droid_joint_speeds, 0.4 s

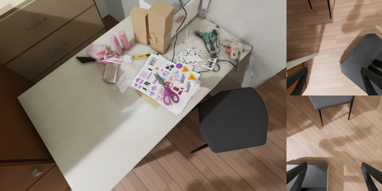R joints -78 76 59 -119 -81 -40 89, 505 -379 126, 43 1 -90, 1 -100 0, 99. L joints 86 -53 -63 127 93 24 -89, 468 157 139, 27 -31 -91, -77 -64 -1, 99. Torso joints 220. Base. Camera 792 111 722, 36 11 -92, 8 -99 -9

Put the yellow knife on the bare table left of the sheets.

[0.00, 0.00, 0.00, 0.00, 0.00, 0.00, 0.00, 0.01, 0.00, 0.00, 0.00, 0.00, 0.00, 0.00, 0.00, 0.01, 0.000, 0.046, -0.020, 0.077]
